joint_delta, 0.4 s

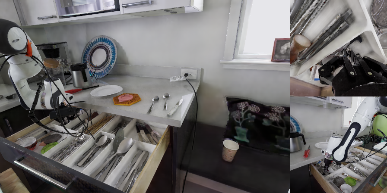R joints 19 33 15 -125 -9 171 -22, 484 373 -147, 13 23 -97, -87 49 0, 20. Camera 99 -603 399, 72 57 -39, 60 -80 -6

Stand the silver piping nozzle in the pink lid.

R441400568464523427492480
